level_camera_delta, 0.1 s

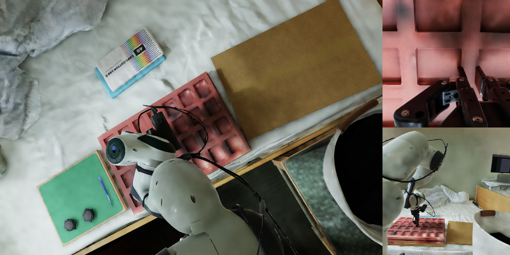R -310 1058 33, 13 99 7, 49 0 -87, 18. Camera 1137, -20 98 9, 98 20 0

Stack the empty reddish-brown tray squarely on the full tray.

R496513507500500500482
